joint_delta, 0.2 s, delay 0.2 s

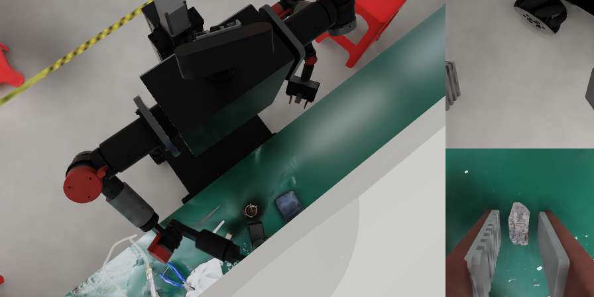R joints 146 -95 -122 -64 26 114 -29, 452 -142 16, 0 0 -100, 89 -45 0, 22. L joints -44 -80 84 -72 110 -21 -60, 106 442 -321, 30 -17 -94, -84 -52 -17, 70. Torso joints 532. Base. Head -18 52. Camera 274 -152 1104, -14 10 -98, 58 81 0

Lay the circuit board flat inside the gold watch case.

R497500498504498494500478 B500500500 E500499
